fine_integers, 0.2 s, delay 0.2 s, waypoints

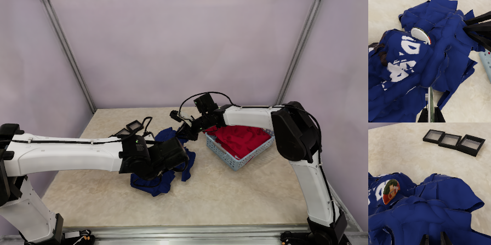R 388 34 118, 10 80 -59, 98 -17 -7, 11. L 224 82 154, 68 -5 -73, 28 -90 32, 5. Camera -166 -3 662, 76 1 -65, 0 -100 -2
38802,3388,11828,-18228,-14786,-8659,1077,22359,8235,15361,26854,5705,10417,453

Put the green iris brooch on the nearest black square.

38802,3388,11828,-18185,-14827,-8587,0,22445,8091,15375,26765,5624,10389,0
